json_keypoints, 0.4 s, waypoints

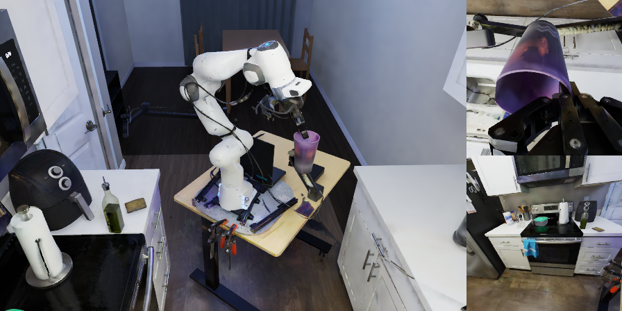R 85 383 525, -17 39 -90, -80 -59 -10, 6. Camera 1107 802 1160, -67 -48 -56, -58 81 0
{"arm": {"points": [105.4, 335.8, 633.4, 94.9, 390.4, 526.2, 74.2, 375.2, 523.6]}}

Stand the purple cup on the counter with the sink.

{"arm": {"points": [99.2, 346.4, 641.0, 83.4, 399.1, 533.8, 67.6, 386.9, 532.0]}}
